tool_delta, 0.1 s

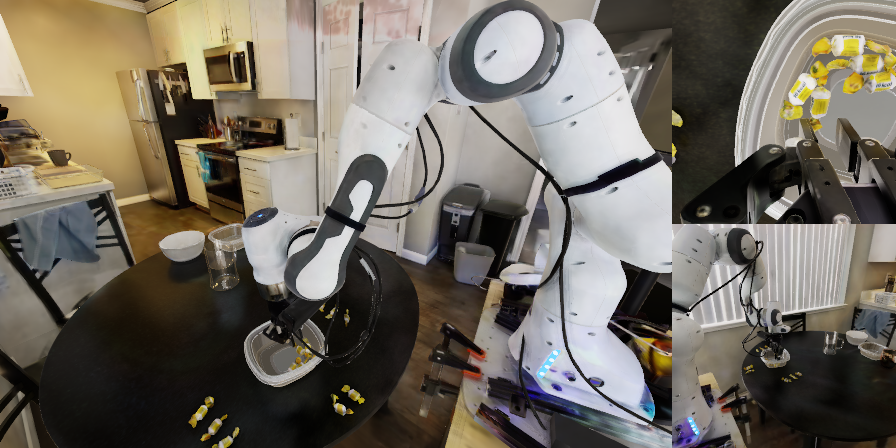R -101 531 498, 10 99 11, -61 15 -78, 22. Camera 578, 0 41 91, 100 0 0

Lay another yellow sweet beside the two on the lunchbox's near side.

R498500510499499501501
